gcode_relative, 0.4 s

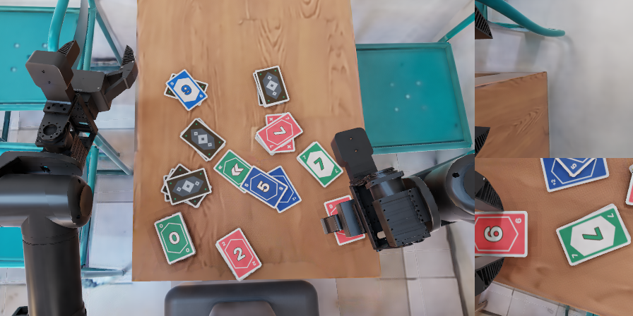R 235 -203 42, 0 0 -100, 25 -97 0, 53. L 578 232 118, 94 -15 -29, -15 -99 1, 94. Camera 189 -1 750, 24 -1 -97, -4 -100 0

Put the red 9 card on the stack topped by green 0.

T1 G91 G1 X-0.5 Y23.2 Z2.5 A-0.2 B0.0 C0.2 S50.0
